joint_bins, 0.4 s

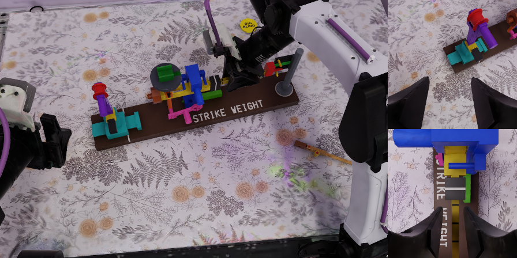R joints 17 120 107 -69 -46 -80, 382 -83 126, -12 71 -69, 98 18 1, 28. L joints -5 37 46 -36 10 5, 242 261 233, 86 -25 -44, -27 -96 0, 53. Camera -47 19 813, 42 -2 -91, -7 -100 -1

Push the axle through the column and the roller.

128 126 126 130 129 129 41 128 128 128 128 128 128 159
